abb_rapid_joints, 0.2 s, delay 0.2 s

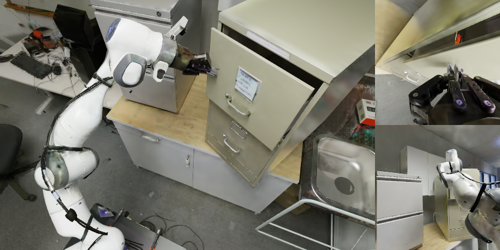R joints -127 -56 59 -71 48 109 128, 660 -179 613, 51 -65 -56, -4 -67 74, 0. Camera 98 -350 1105, 52 25 -81, 43 -90 -1
MoveAbsJ [-127.3,-56.1,59.2,-70.9,48.4,109.3,128.3], vmax, fine, tool0;
g_MoveTo 0.0;

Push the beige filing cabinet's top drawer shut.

MoveAbsJ [-137.9,-53.5,65.8,-59.3,49.8,110.6,132.4], vmax, fine, tool0;
